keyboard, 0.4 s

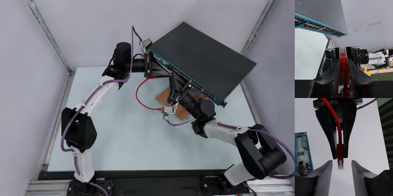R 86 571 499, -71 -41 57, 19 -89 -40, 34. L 61 564 511, 99 9 9, 11 -90 -41, 13. Camera 925, -2 83 56, 100 3 0

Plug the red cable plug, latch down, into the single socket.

L> x13
